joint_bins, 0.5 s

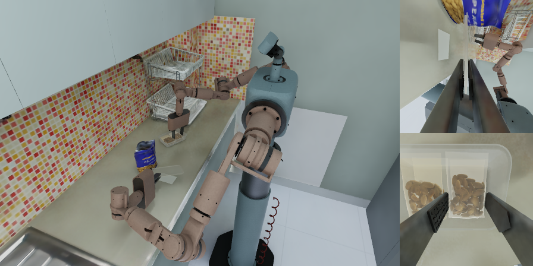R joints -34 95 53 -51 18 96 60, 560 -163 36, 16 -9 -98, -49 -87 0, 58. L joints -107 -42 122 -88 -123 62 -6, 431 295 129, 11 -94 -33, 15 -31 94, 5. Camera -70 995 951, 31 -76 -56, -93 -38 0

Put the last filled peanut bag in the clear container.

131 127 129 121 130 137 128 177 128 128 128 128 128 128 128 0
